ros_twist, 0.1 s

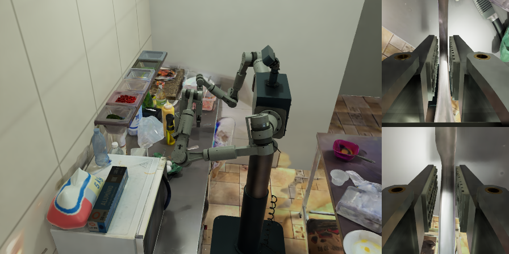R 366 -358 113, 2 -1 -100, 12 -99 1, 15. L 382 241 350, 6 4 -100, 58 -81 1, 9. Camera 146 1552 1404, 12 -82 -56, -99 -14 0

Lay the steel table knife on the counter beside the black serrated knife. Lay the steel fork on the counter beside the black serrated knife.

right_twist: {linear: {x: -0.061, y: 0.198, z: 0.015}, angular: {x: 0.09, y: -0.03, z: 0.40}}
right_gripper: {position: 0.000}
left_twist: {linear: {x: -0.165, y: -0.074, z: -0.176}, angular: {x: 0.03, y: 0.09, z: 0.64}}
left_gripper: {position: 0.000}
